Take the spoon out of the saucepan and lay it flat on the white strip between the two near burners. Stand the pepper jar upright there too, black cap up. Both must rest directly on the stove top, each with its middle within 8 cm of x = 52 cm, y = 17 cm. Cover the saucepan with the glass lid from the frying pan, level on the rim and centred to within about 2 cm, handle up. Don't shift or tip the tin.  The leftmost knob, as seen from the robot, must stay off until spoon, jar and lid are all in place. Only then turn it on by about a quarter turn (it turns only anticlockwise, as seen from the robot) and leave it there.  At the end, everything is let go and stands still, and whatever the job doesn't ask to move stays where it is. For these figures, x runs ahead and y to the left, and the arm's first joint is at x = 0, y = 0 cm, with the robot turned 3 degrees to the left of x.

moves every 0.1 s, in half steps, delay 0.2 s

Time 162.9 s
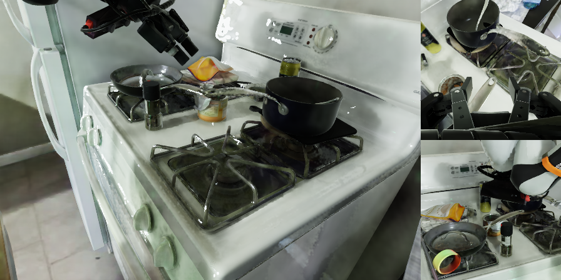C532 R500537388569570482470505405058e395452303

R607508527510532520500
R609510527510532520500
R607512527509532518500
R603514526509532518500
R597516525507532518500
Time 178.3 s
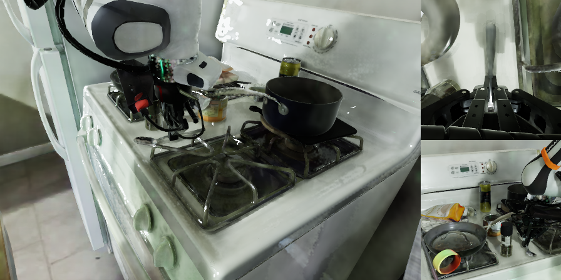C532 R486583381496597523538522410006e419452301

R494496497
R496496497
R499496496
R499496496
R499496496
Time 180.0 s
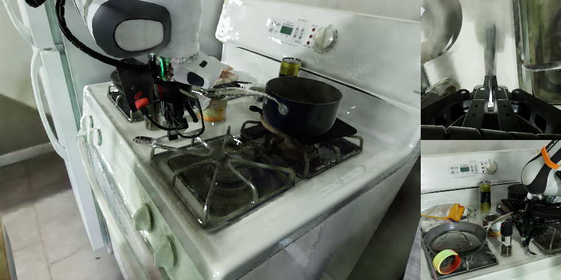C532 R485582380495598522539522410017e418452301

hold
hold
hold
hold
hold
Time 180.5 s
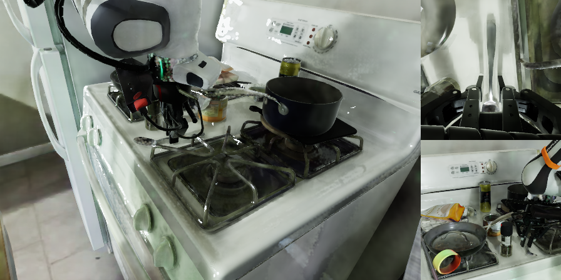C532 R485582380496598522538522410024e418452301

hold
hold
R501484496
R500468488
R502450480
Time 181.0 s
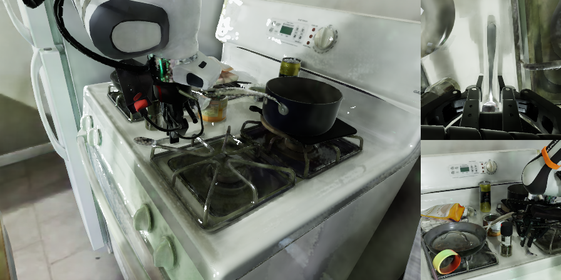C532 R485582380496597523539523411024e416451301

R500434469
R500424469496498501500
R498420471496496501500
R496416481496492501500
R494414489498490502500
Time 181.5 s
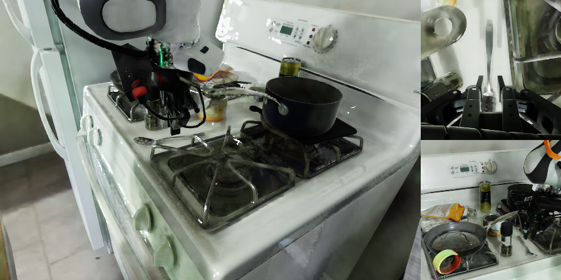C532 R486572377497597523539522411024e407450300

R495406495500488500500
R494400499500484500500
R489392512500476498500
R483388525500468498500
R468412557499454494500
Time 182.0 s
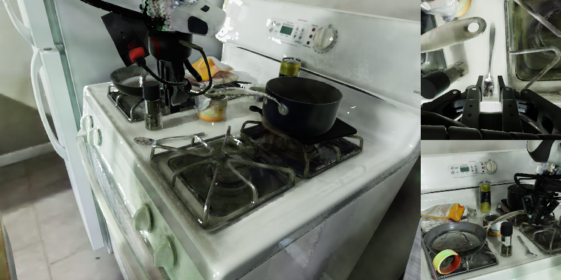C532 R486556375498597522547521414024e395450299

R459440584498442491500
R451470605496432489500
R449490614496428489500
R453500623496426489500
R461504629498426487500
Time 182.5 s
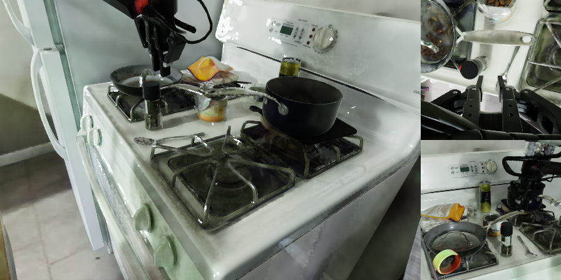C532 R477544390499597522576515437024e392451299

R465504636500426488500
R467504638500426488500
R466504642500426490500
R468502644500426490500
R475512636501440494500
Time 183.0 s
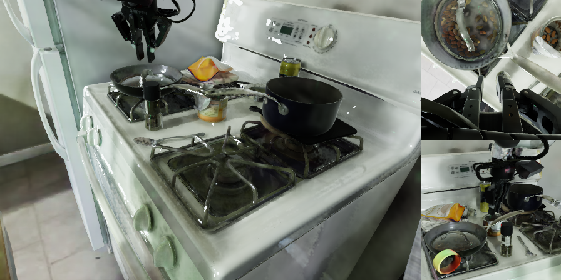C532 R465544411501598520598503479024e402451302

R484522625502456498500
R498532604503474505500
R505536587503488507500
R512528562503498507500
R516516542503502507500
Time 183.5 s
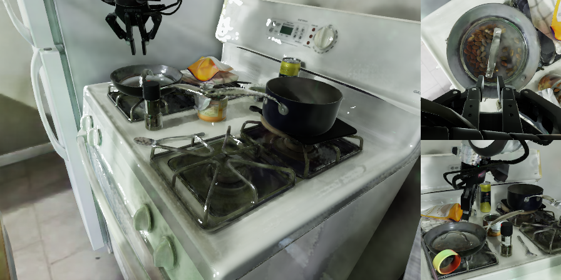C532 R458547429501598520600497509024e418453307

R519506528
R520500520
R519498518
R519498516
R514500513
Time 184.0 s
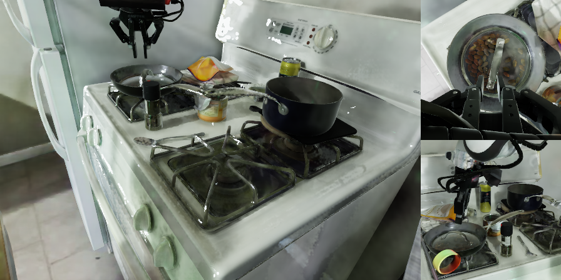C532 R459549433498598521600500510024e425456309

R511502508
R506504503
hold
R499500496
R497496495
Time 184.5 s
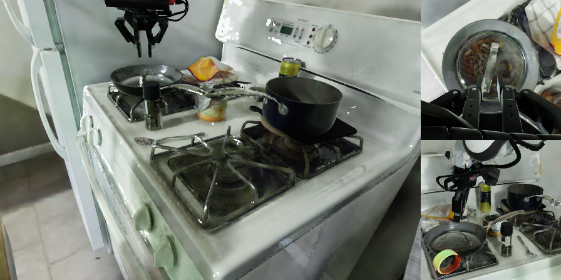C532 R461550435498598522600501508024e428457310

R497496495
R499496496
R501498494
R503498494
R503498494
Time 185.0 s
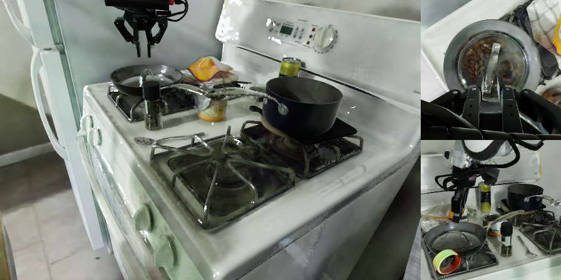C532 R460550435497598521600501508024e428457311

R501498494
R501498496
R501498496
R501500496
R501500496
R499502496e487496502
R499502496
R496502497
R494502499
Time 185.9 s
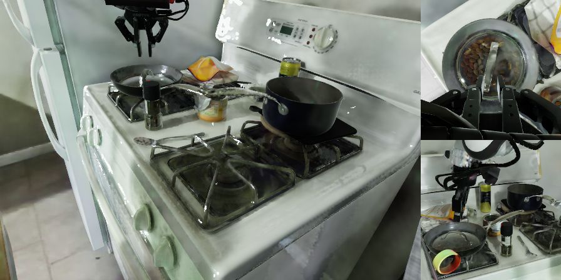C532 R461549435499598520600500507024e427457311

R494502499
R496502499
hold
hold
hold
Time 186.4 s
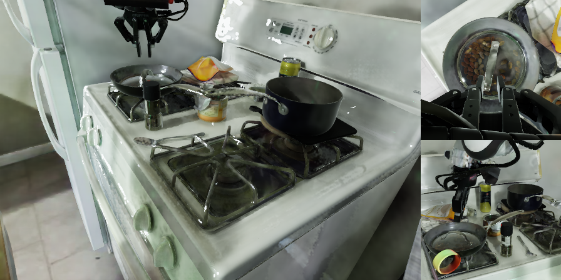C532 R460549435498598520600500508024e426457311

hold
R499518506500512498522
R498534508500526498522
R499554514500534498519
R501566516500536498509
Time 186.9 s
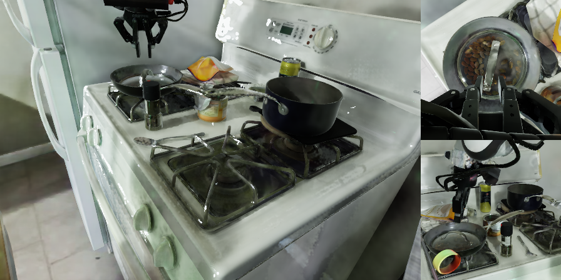C532 R460551434498598520600501504037e426457311

R502568521500526498500
R504566523502518500500
R505556525502510500500
R506548524502506500500
R504534521
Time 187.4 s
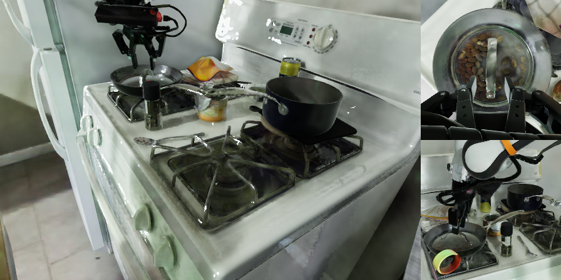C532 R460560435503598520599500490046e428458313

R502522521
R502514519
R502510519
R503510517
R503510517
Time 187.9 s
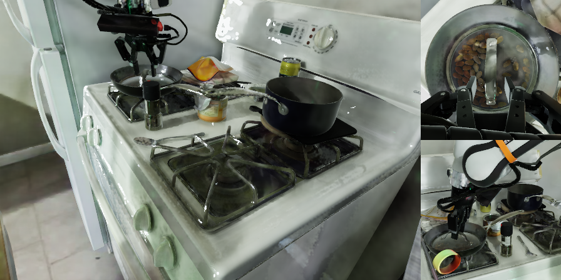C532 R460563436502598520599500489046e430459315

R503508517
R501506515
R502500511
R502498509
R501496504
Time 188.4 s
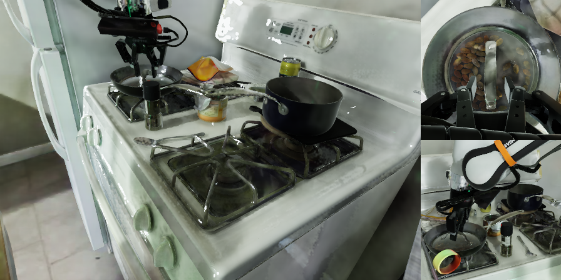C532 R460565437503598520599499488046e431460316

R498496502
R496498499
R496498497
R499500496
R501500494
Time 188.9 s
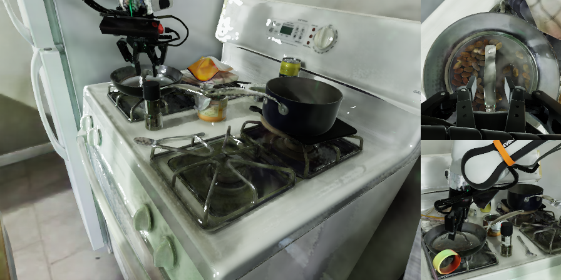C532 R460565438503598521599500488046e432461316

R501500494
R501500494
R501500494
R501500494
R501500496
R501500496
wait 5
R500498498500500500460
R500498498500500500460
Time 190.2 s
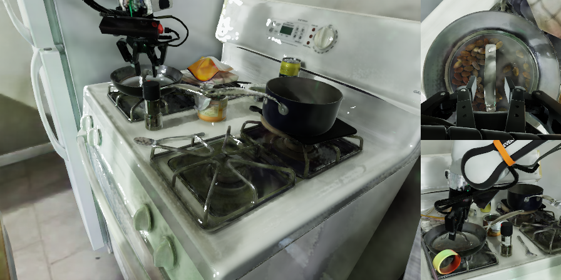C532 R460565438503598520599500488046e432461316

R500498498500500500460
R500498498500500500468
R498498500500500500478
R498498500500500500484
R498498500500500500484
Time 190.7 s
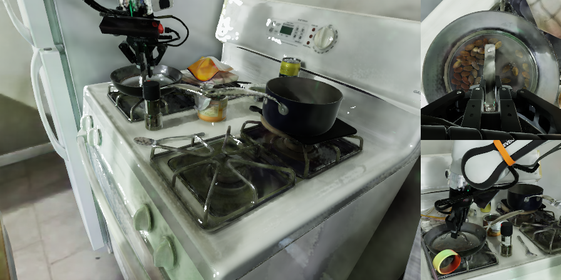C532 R461565438503598520599500488016e432461316

R498498500500500500484
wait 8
R498482500
R500464500
R500442500
R504422503
R507412503
R509408506
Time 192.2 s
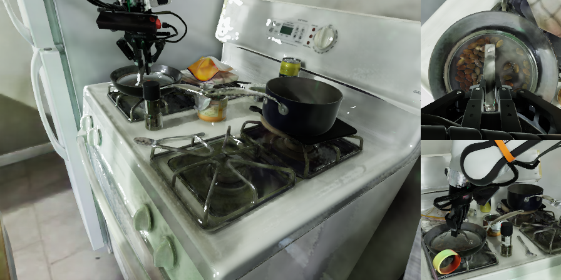C532 R459560437503598519599500487016e430459315

R513410505
R518412503
R531414496504500501490
R543416490504502503490
R570428475504506503490
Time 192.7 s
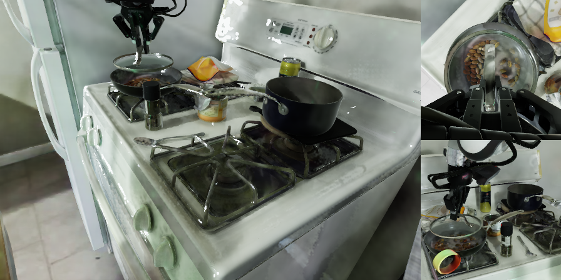C532 R460545436504598519599499486016e425456311

R592438465504508501490
R619458452504512501490
R635474443504514501490
R645486437504516503490
R647490435504516503490
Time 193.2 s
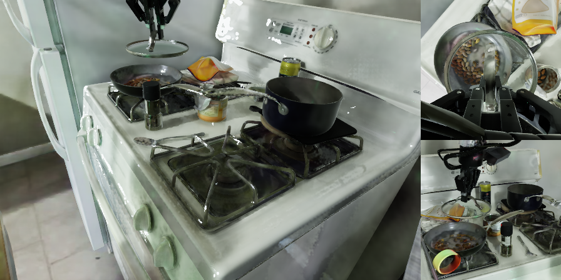C532 R476536428505598519598499479016e423455308

R647490437504516503490
R646490441504516503490
R639490448504516503490
R635494455506514503490
R634498459506514503490
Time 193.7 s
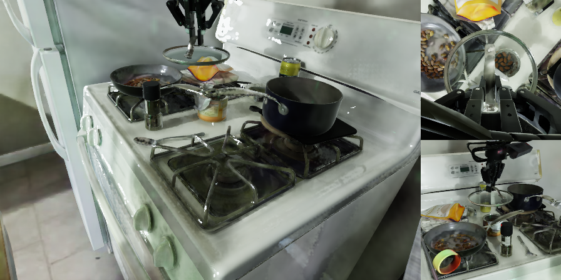C532 R502535413508598517594498466016e427455305

R634500459504512503490
R634502461504512501490
R632502461504510501490
R625502465504510501490
R621504467502510500490
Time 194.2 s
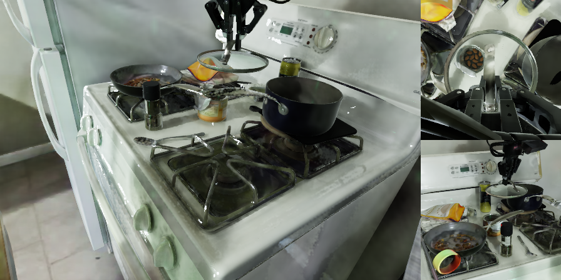C532 R523534402509598518590499456016e435458303

R616504470502508500490
R612504471502508500490
R612504471502508500490
R612506469502508498490
R605508472502508498490
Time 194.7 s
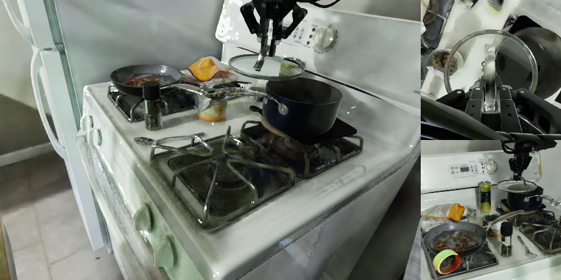C532 R540534393510598517586500449016e443462303

R599510474502506498490
R583522482500504500490
R569532489
R551538498e533532517
R540542502500500498490e526526515
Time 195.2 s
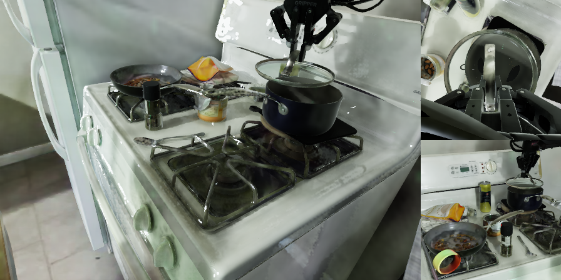C532 R552535387511598517583500444016e450466303

R531536508
R526530513
R526528513505498497490
R526528511505498497490
R525526509505498497490
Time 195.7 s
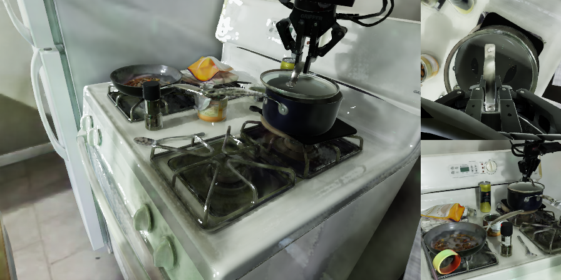C532 R554540386510598515583501444016e452468304

R525522509503498494490
R523518509503498494490
R523516509503498494490
R521516506
R521516506
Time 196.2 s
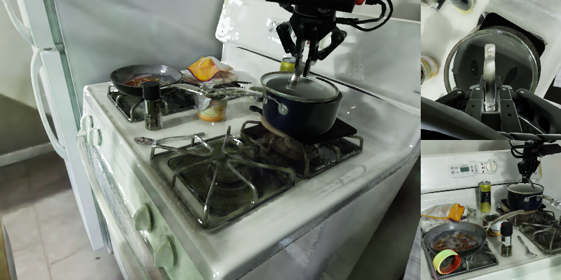C532 R555541387510598516583501444016e453469304

R517514505
R511510504
R506506503
R504506501
R502506500
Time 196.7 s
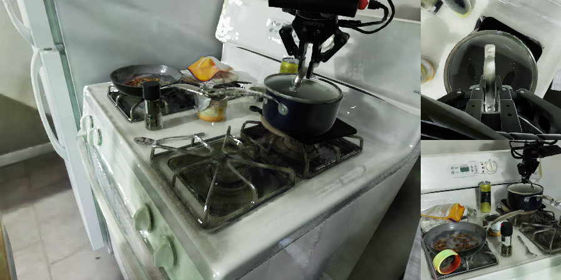C532 R557542387512598517583499445016e453470304

R502506500
R502506500
R502506500
R502506500
R502506500
R502506500500500502540
R502506500500500502540
R500504500500500502540
R500496502500500500535
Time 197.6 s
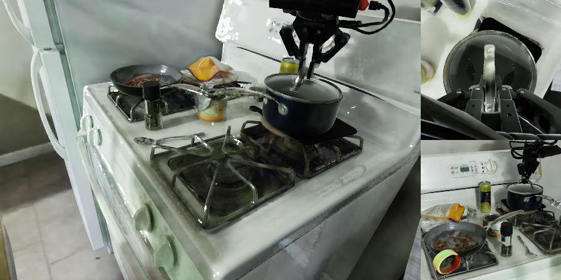C532 R557544387512598517583500445027e454470305

R499486504500500498526
R498484502500500498516
R498486500500500500506
R496492497
R495496495
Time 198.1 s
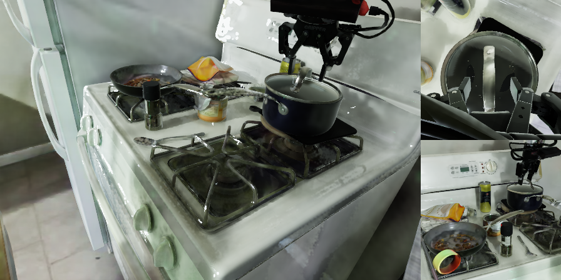C532 R558544388512598518583500445063e455471305

R493498495
R493500495
R493500495
R493498497
R494498497
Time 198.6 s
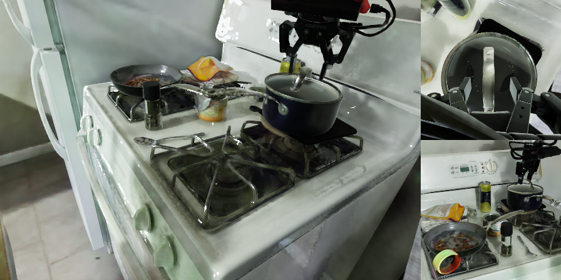C532 R558544388511598517583500445062e455471305

R496498497
hold
R495476495
R492452490
R471436494498504498500
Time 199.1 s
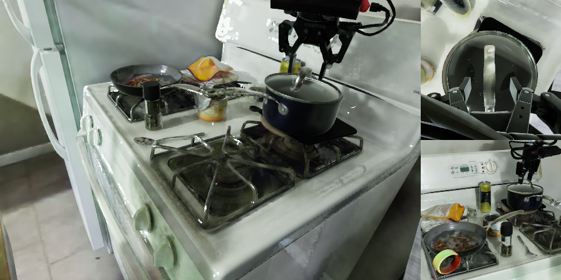C532 R558543388511598517584500445062e453470305

R449430500497506493500
R422454513494512491500
R398484519490516490500
R375510524484520487500
R366522527481522480500
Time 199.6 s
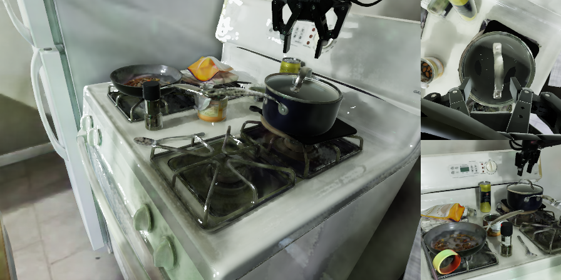C532 R549532390514598515582497443062e446465305

R360524528480524476500
R356522527481524474500
R357520525483524474500
R359518523483524472500
R362518520487522473500
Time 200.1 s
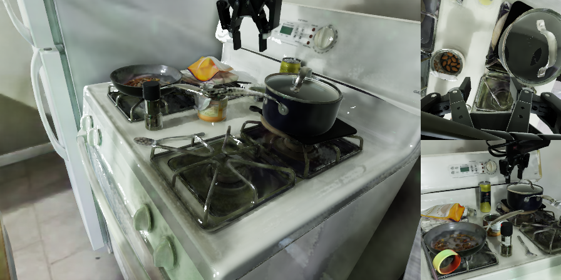C532 R521534398523597500573483434062e431457306

R364520518489520473500
R365520512493516472500
R368522509496512471500
R369522503502508470500
R370524499508502469500
